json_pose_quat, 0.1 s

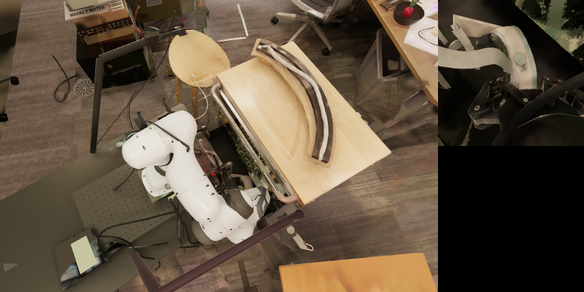R 293 -209 216, 36 43 -83, 75 -67 -2, 72. Camera -3 -391 1685, 19 34 -92, 87 -49 0
{"arm": {"position": [0.293, -0.209, 0.216], "rotation": [0.129, -0.875, -0.388, -0.260], "gripper": 0.072}}

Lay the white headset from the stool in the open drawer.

{"arm": {"position": [0.303, -0.225, 0.212], "rotation": [0.107, -0.884, -0.368, -0.268], "gripper": 0.033}}
